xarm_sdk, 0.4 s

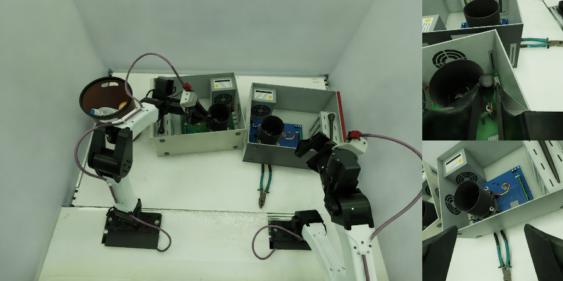R 209 -293 282, 92 -11 -38, -28 -86 -43, 88. L 362 51 204, -7 -99 -14, -99 8 -9, 17. Camera -170 11 990, 48 3 -88, 6 -100 0
right.set_servo_cartesian([209.4, -293.0, 282.2, -131.7, -54.7, -60.5])
right.set_gripper_position(849)
left.set_servo_cartesian([362.0, 51.5, 204.2, -148.1, -80.4, -126.4])
left.set_gripper_position(164)

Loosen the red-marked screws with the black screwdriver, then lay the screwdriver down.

right.set_servo_cartesian([209.4, -293.0, 282.4, -131.7, -54.7, -60.6])
right.set_gripper_position(850)
left.set_servo_cartesian([362.4, 51.6, 196.7, -150.8, -80.3, -123.3])
left.set_gripper_position(0)
